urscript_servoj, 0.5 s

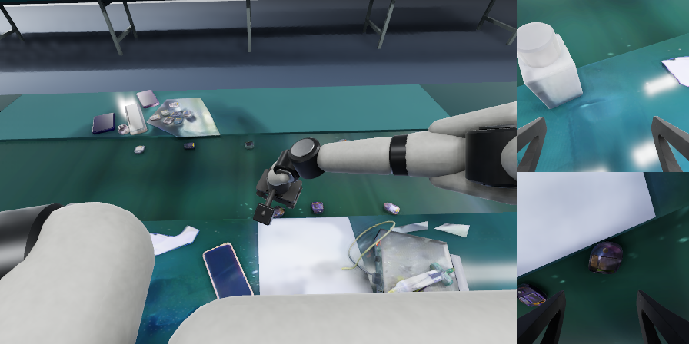R joints -55 16 -81 -79 -43 3 -64, 505 3 63, 19 -9 -98, 45 89 1, 58. L joints 4 97 -45 -83 77 -40 -33, 359 520 86, 78 -30 -56, -36 -93 -1, 89. Torso joints 640. Base. Camera 63 58 630, 70 0 -71, -1 -100 -2
servoj([-0.9613, 0.2861, -1.4087, -1.3741, -0.7525, 0.0440, -1.1201]) # right
rq_move(90) # right
servoj([0.0732, 1.6950, -0.7879, -1.4561, 1.3436, -0.6984, -0.5773]) # left
rq_move(3) # left
set_torso([0.640])
set_base([0.000, 0.000, 0.0000])

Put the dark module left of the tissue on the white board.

servoj([-0.9613, 0.2853, -1.4075, -1.3733, -0.7528, 0.0435, -1.1200]) # right
rq_move(87) # right
servoj([0.0698, 1.6970, -0.8466, -1.5208, 1.5006, -0.7163, -0.3677]) # left
rq_move(1) # left
set_base([0.000, 0.000, -0.0007])
